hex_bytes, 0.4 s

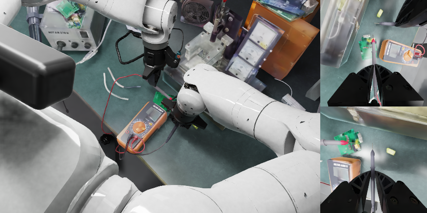R 55 801 366, -14 99 9, 85 17 -51, 10. L -21 768 501, -4 97 -24, -38 -23 -90, 10. Camera 860, 0 88 48, 100 0 0

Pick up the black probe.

92C7847FF8B15EE520FFF7E980A8237FC7FA807FFF
